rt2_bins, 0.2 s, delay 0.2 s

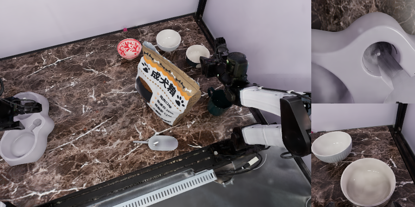R 358 -416 134, 93 -2 -36, -5 -100 -8, 59. L 353 358 71, -1 -9 -100, -100 6 1, 63. Camera -72 -34 790, 41 -15 -90, -32 -95 1

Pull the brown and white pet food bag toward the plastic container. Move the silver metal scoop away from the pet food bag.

0 124 136 149 126 133 136 107 121 114 129 127 129 124 103
